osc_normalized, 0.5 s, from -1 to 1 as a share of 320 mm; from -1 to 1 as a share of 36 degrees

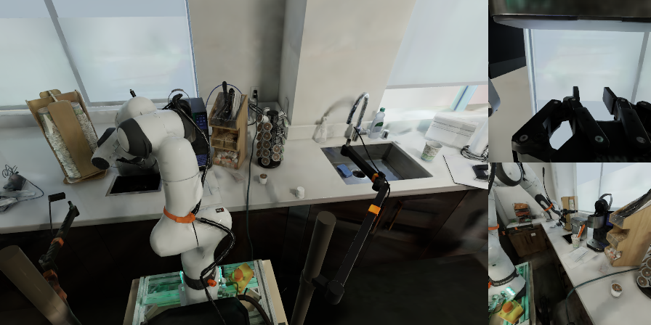R 692 355 309, 100 -4 -3, 4 100 0, 40. Camera -516 -86 915, 79 -12 -59, -15 -99 0

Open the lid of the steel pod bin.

[-0.138, 0.008, -0.184, 0.009, 0.074, 0.005, -0.27]
